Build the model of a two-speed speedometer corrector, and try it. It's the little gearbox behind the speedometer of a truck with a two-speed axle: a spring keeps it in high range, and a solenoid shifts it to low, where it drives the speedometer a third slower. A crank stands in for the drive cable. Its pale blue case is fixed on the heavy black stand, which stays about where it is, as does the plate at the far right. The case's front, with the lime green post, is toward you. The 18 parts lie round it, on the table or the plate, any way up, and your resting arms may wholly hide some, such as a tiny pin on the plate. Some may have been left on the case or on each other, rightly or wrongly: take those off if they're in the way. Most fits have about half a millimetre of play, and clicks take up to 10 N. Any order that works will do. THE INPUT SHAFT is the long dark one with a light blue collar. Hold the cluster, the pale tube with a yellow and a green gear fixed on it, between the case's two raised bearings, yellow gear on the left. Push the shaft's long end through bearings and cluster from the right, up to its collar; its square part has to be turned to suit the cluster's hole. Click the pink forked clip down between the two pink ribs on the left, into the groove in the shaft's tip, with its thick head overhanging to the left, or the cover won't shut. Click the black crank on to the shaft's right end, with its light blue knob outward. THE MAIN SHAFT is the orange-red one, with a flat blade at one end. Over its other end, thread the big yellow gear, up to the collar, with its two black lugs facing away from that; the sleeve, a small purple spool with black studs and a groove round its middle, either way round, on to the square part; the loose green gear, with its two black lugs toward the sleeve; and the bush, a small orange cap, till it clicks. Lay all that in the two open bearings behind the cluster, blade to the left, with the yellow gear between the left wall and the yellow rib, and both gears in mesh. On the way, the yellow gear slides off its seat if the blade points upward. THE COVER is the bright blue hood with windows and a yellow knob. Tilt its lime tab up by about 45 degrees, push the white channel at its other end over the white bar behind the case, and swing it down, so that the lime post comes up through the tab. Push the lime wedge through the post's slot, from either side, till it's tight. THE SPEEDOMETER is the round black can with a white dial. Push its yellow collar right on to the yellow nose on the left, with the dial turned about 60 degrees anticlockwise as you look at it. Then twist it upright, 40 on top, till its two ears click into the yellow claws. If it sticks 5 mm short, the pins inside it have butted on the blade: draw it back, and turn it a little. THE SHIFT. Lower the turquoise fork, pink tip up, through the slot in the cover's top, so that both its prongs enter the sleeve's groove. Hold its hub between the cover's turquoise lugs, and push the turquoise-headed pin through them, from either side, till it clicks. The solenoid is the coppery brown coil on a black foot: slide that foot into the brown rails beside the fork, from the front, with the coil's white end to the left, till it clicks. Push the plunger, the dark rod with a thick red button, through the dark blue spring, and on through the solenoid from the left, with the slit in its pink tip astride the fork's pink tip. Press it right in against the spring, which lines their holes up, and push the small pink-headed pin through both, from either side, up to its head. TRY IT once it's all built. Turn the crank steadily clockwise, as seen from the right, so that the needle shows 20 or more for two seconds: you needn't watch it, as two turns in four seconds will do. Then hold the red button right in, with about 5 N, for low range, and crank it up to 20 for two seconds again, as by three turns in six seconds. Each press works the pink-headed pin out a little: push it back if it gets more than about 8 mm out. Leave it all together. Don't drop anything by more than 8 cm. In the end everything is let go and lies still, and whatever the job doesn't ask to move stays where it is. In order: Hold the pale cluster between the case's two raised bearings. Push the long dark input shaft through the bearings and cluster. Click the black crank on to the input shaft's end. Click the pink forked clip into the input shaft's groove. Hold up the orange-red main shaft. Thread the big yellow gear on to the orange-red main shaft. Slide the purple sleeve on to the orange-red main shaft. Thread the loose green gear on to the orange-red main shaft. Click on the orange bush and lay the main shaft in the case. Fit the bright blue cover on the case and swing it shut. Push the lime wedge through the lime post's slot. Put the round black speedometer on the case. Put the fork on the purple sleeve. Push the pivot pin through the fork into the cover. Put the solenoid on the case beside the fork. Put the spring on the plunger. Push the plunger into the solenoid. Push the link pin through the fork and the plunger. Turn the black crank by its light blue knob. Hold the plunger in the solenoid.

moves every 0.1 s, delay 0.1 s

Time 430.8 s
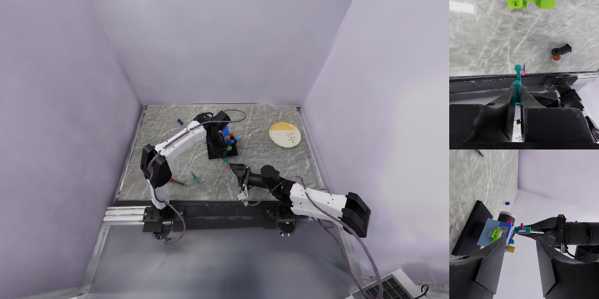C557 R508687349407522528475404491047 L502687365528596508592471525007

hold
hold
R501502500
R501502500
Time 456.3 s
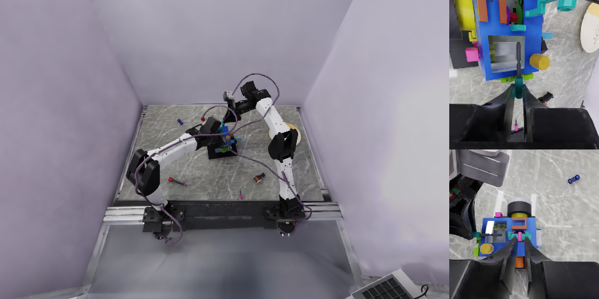C557 R498675412412546489487498599012 L500693389535575556585449515011

R488493490498496504490
R490493491498496504490
R491493492499496504490
R492495492499497503490
R496500495498498502490
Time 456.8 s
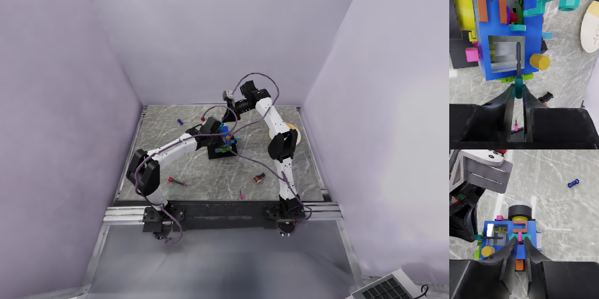C557 R495672410411543487484497599012 L500693389535575556585449515011

R500503498
R502504501
R503505501
R502505501
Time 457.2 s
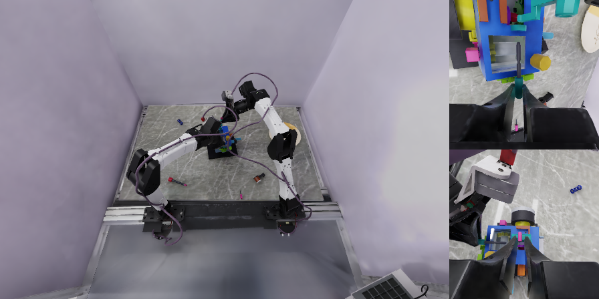C557 R495672409410542485483498598012 L500693389535575556585449515011

R502504501
hold
R501499502
hold
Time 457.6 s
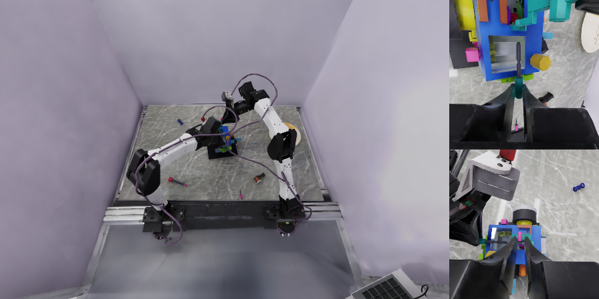C557 R495673409411542484483500598012 L500693389535575556585449515011

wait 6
R501500502
R501501503501501499490
R502504503
R501507503
R501507502
R502506501
R502502501
R502499501
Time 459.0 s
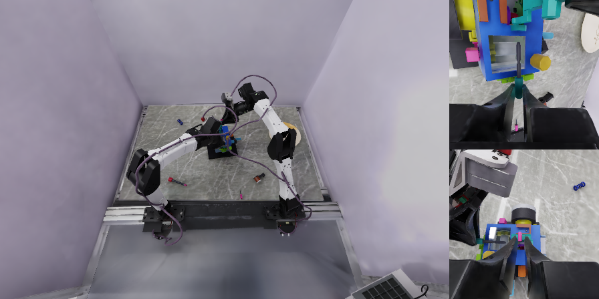C557 R494675410411542484483500598012 L500693389535575556585449515011

R502499500
R502499500
R503500500
R502499500
R502498499
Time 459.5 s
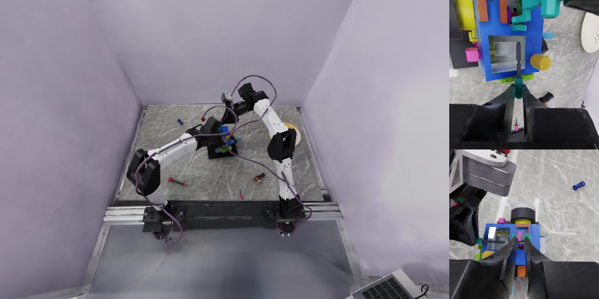C557 R495676410411543485483500599012 L500693389535575556585449515011

R502496499
R501495499
R501494499
R501493499
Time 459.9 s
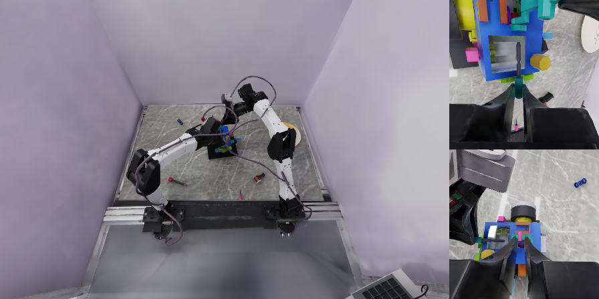C557 R495677410411543485483500599012 L500693389535575556585449515011

R501493499
R500495499
R500498500
hold
